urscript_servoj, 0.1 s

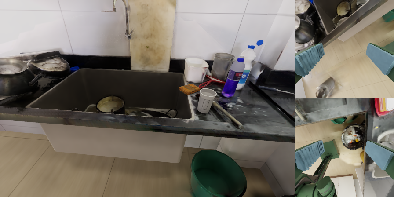R joints 81 50 -68 -77 138 106 23, 389 -580 601, -1 0 -100, -26 -96 1, 86. L joints -23 34 -47 -125 -108 124 -33, 419 466 553, 55 0 -83, -52 -78 -34, 86. Torso joints 539. Base. Camera 136 -2 760, 83 0 -56, 0 -100 1
servoj([1.4173, 0.8691, -1.1913, -1.3379, 2.4011, 1.8498, 0.3970]) # right
rq_move(0) # right
servoj([-0.3928, 0.5863, -0.8182, -2.1773, -1.8894, 2.1601, -0.5723]) # left
rq_move(1) # left
set_torso([0.539])
set_base([0.000, 0.000, 0.0000])

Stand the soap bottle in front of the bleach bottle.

set_base([0.010, 0.001, 0.0056])
